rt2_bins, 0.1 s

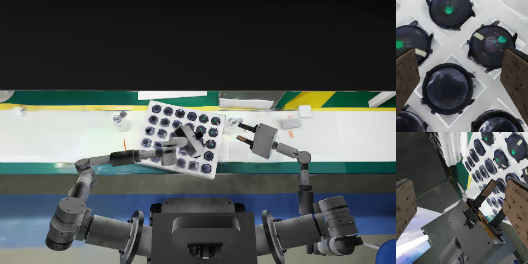R 416 -188 200, 48 82 -30, -53 0 -85, 64. L 409 -10 98, 30 -49 -82, -84 -54 0, 58. Camera 13 31 1369, 32 -2 -95, 0 -100 2

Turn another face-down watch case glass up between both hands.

0 128 128 128 128 128 128 47 126 119 130 128 128 125 94
